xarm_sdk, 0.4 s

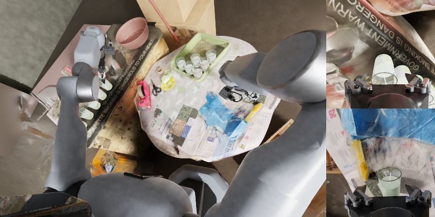R 564 -314 96, 20 -25 -95, 67 74 -5, 90. L 616 533 285, -20 50 -85, -93 -37 0, 89. Camera 151 -217 868, 36 40 -84, 17 -91 -37
right.set_servo_cartesian([564.0, -314.2, 96.0, -176.8, 18.5, 139.2])
right.set_gripper_position(850)
left.set_servo_cartesian([615.6, 533.2, 285.2, 179.9, 32.3, -68.4])
left.set_gripper_position(844)

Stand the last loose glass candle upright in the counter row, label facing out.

right.set_servo_cartesian([583.9, -310.8, 104.3, -172.5, 21.8, 147.1])
left.set_servo_cartesian([615.5, 533.1, 285.0, 179.9, 32.2, -68.4])
left.set_gripper_position(850)
